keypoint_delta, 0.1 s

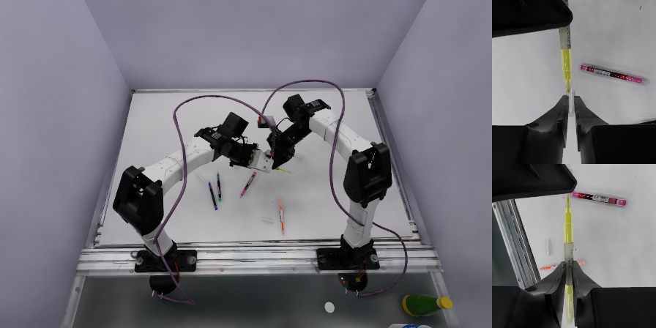R 98 807 459, -67 71 -23, 26 52 82, 8. L 21 808 469, 63 77 10, -30 36 -88, 9. Camera 951, 0 87 49, 100 0 0

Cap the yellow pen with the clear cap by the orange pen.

R500500500503505507498496493 L512499498503496508498502493
